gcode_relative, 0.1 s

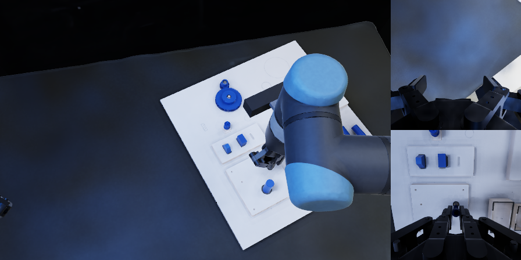R 373 -211 65, 0 0 -100, 26 -97 0, 11. L 334 241 304, -1 -1 -100, -68 -73 1, 85. Camera 148 -1 748, 43 -9 -90, -21 -98 0

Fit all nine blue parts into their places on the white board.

T1 G91 G1 X0.5 Y0.1 Z-0.6 A0.0 B0.0 C0.0 S0.2
